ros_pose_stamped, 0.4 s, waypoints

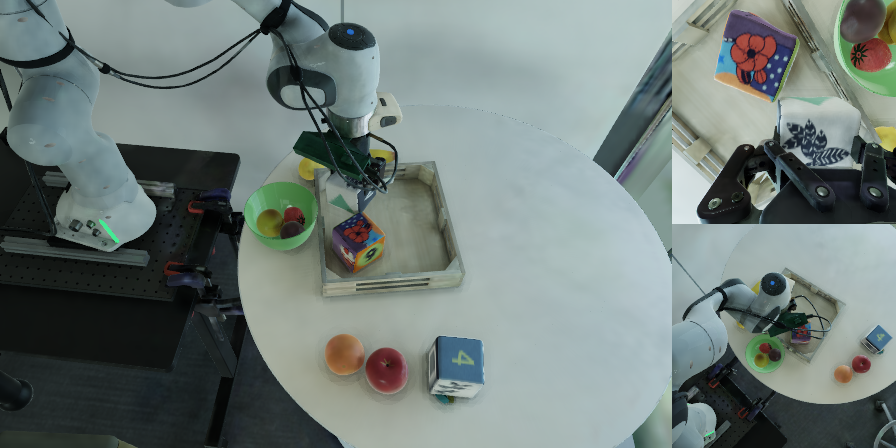R 511 50 112, 2 0 -100, -91 42 -1, 72. Camera 558 -606 872, -7 58 -81, 99 11 0
pose: {position: {x: 0.5111, y: 0.0504, z: 0.1119}, orientation: {x: -0.539, y: 0.842, z: -0.004, w: 0.007}}
gripper: {position: 0.0716}

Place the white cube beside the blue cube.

pose: {position: {x: 0.5063, y: 0.0503, z: 0.1498}, orientation: {x: -0.534, y: 0.845, z: 0.001, w: -0.002}}
gripper: {position: 0.0311}
